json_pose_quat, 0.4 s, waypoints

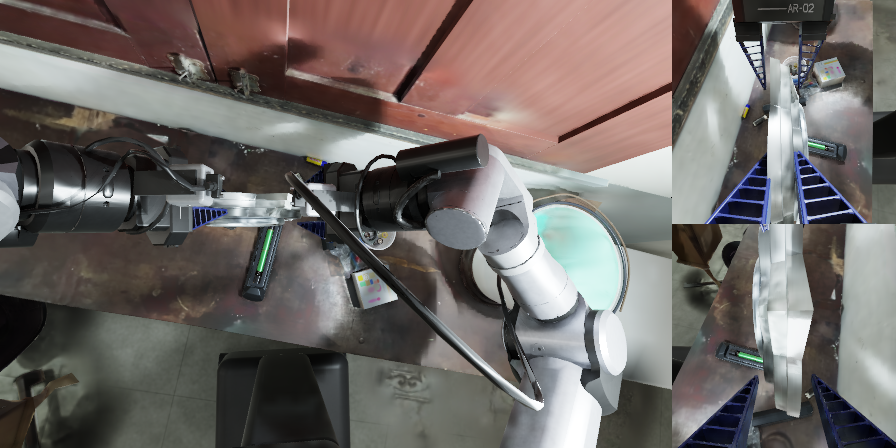R 412 -35 263, 5 68 -73, 100 2 9, 55. L 405 80 326, 7 -70 -71, -100 -2 -9, 21. Camera 303 2 871, 13 -15 -98, -2 -99 15
{"right": {"position": [0.412, -0.035, 0.263], "rotation": [0.233, -0.639, -0.675, -0.286], "gripper": 0.055}, "left": {"position": [0.405, 0.080, 0.326], "rotation": [0.236, 0.649, -0.660, 0.296], "gripper": 0.021}}

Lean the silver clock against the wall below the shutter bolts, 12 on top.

{"right": {"rotation": [0.233, -0.639, -0.675, -0.285], "gripper": 0.000}, "left": {"position": [0.404, 0.080, 0.326], "gripper": 0.000}}
